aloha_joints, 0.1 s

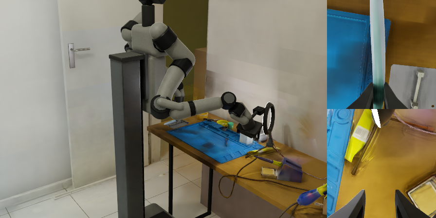R joints 50 25 56 -137 8 50 -53, 291 -452 145, 59 4 -80, 7 -100 0, 30. L joints -27 47 -67 -101 -59 -34 -60, 295 101 61, -20 -6 -98, -9 99 -4, 10. Torso joints 720. Base. Camera -984 -1381 837, 59 73 -34, 78 -62 0
[-0.477, 0.822, -1.176, -1.767, -1.024, -0.587, -1.055, 0.11, 0.879, 0.444, 0.982, -2.391, 0.135, 0.879, -0.919, 0.33, 0.720, 0.000, 0.000, 0.000]

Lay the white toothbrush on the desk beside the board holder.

[-0.490, 0.872, -1.176, -1.757, -1.051, -0.639, -1.013, 0.02, 0.879, 0.444, 0.982, -2.391, 0.135, 0.879, -0.919, 0.34, 0.720, 0.000, 0.000, 0.000]
